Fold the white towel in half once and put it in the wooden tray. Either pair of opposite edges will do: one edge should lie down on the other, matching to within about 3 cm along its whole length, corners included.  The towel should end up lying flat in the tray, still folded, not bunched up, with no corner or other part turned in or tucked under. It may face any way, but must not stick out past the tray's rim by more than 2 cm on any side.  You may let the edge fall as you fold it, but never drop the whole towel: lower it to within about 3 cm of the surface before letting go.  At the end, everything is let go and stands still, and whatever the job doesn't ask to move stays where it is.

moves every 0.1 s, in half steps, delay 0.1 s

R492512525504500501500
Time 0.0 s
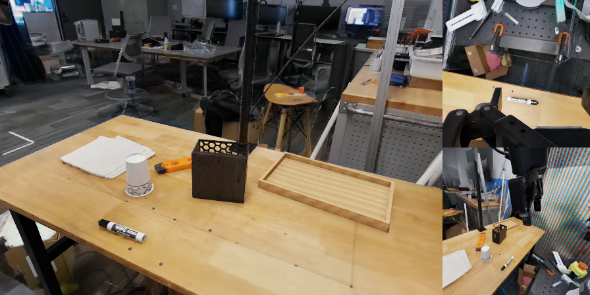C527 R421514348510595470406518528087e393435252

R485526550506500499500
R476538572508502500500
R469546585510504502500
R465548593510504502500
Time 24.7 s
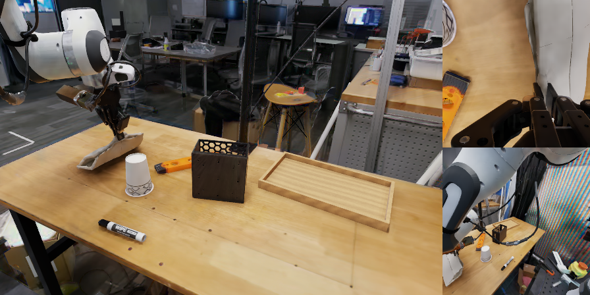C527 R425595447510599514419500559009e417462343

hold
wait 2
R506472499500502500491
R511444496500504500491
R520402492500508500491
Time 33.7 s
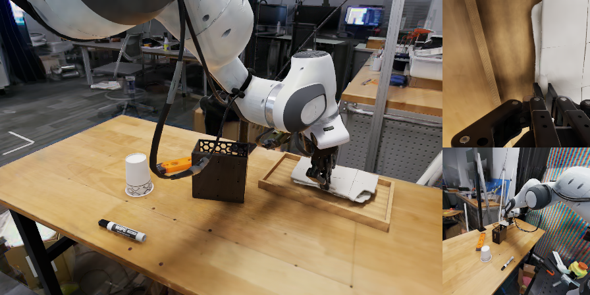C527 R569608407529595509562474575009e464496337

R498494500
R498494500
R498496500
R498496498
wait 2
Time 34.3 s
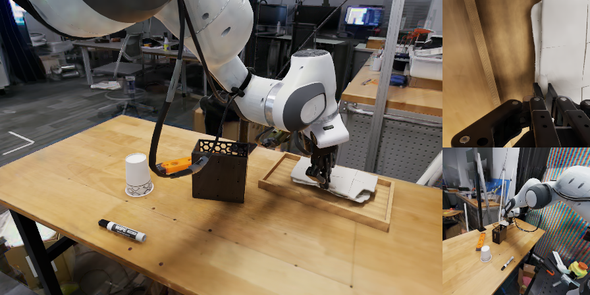C527 R569607407529595509562474574009e464496337

hold
hold
hold
R500500500498500500526
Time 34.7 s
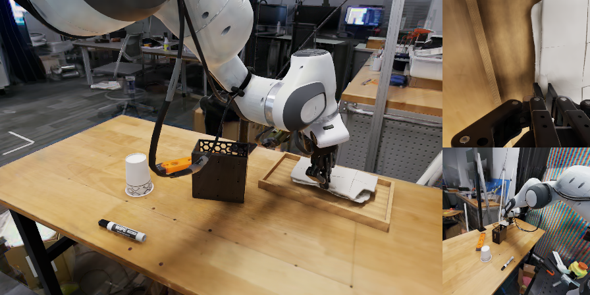C527 R569607407529595509561474575009e464496337

R500500500500500500526
R500500500500500500525
R500500500500500500516
R500500500500500500507
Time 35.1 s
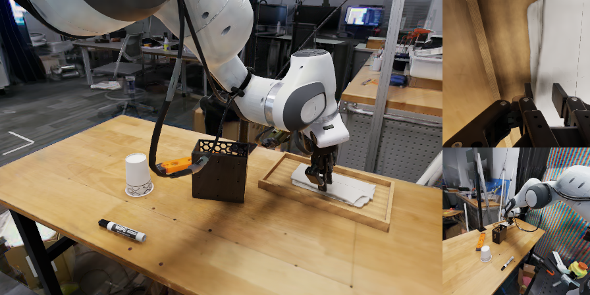C527 R569607406529595509561475575031e464496337

hold
hold
hold
hold
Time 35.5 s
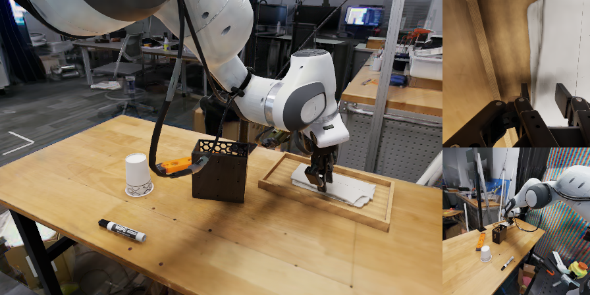C527 R569607406529595509561475575035e464496337

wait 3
R498472500
R496444499
R478406497
R461380491
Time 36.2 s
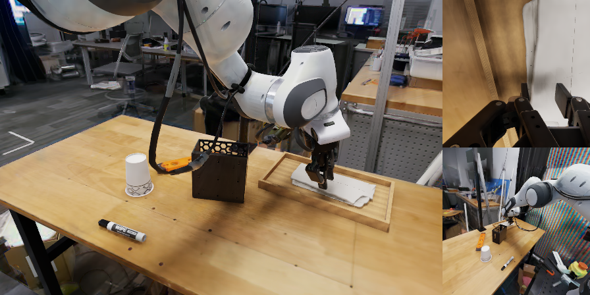C527 R569603407530595509561473575035e463492336

R442362485
R428358476
R430380472495502503500
R438404468495502505500
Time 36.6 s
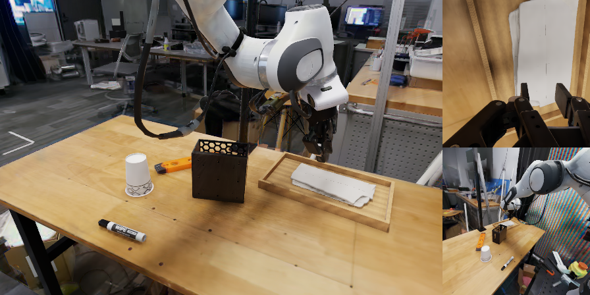C527 R564584409531594511560472575035e458478335

R456446470495504505500
R475478474495504503500
R488498479496504501500
R497506485
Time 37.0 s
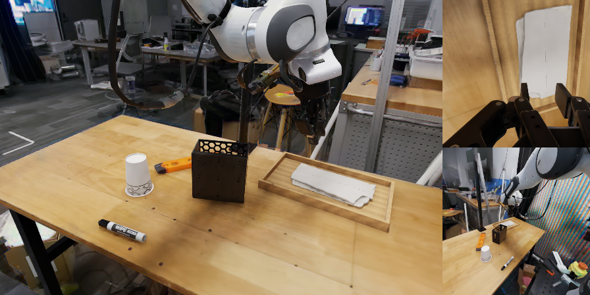C527 R557574406529595511560473575035e452467332

R502504490
R505500495
R506496499
R504498501
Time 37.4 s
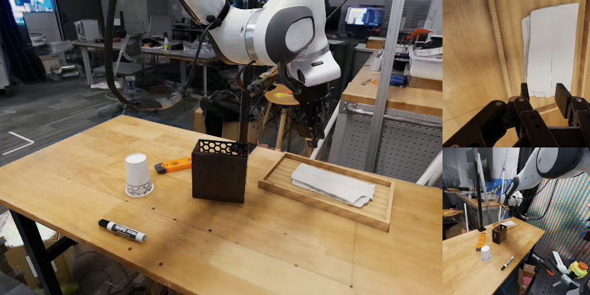C527 R557575405529595509561474575035e452467332

hold
hold
hold
hold
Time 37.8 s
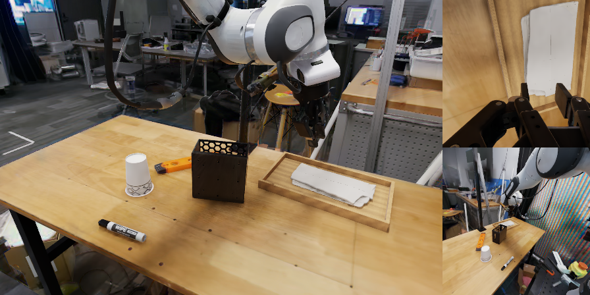C527 R557574405530595509561474575035e451467332

hold
hold
hold
hold
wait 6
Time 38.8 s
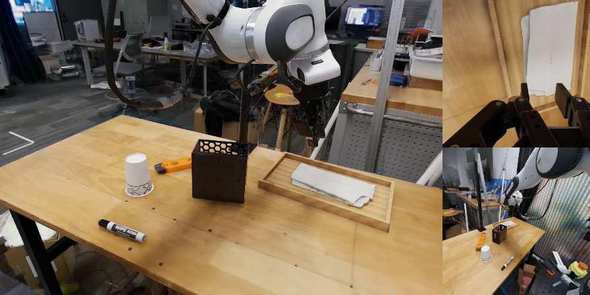C527 R557574405530595509561474575035e451467332

done
